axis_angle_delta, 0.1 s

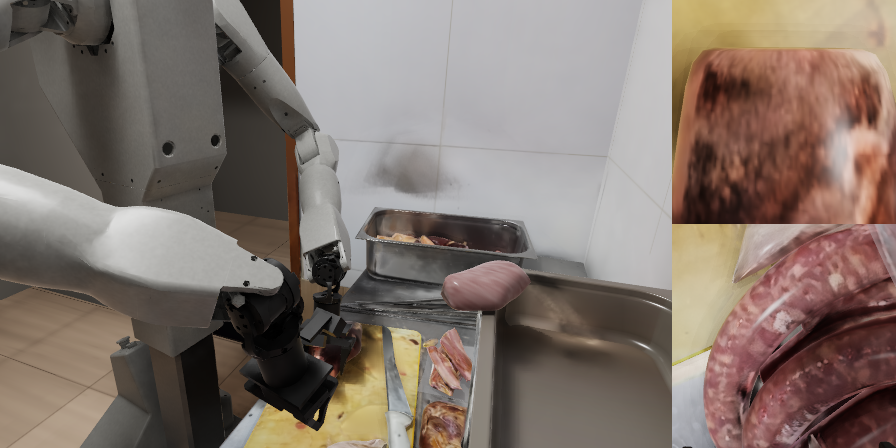R 559 -221 207, 3 26 -97, 100 -9 0, 60. L 424 38 46, 10 -27 -96, -95 -32 0, 78. Base. Head 7 63. Camera 835 -570 640, -50 80 -34, 85 53 0

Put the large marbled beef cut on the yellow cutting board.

right position: 0.0 0.0 0.0; gripper: 6.1
left position: -0.1 -0.3 -0.6; rotation: 0.93 -0.18 -0.31 0.7; gripper: 4.0
base: 0.0 0.0 0.0
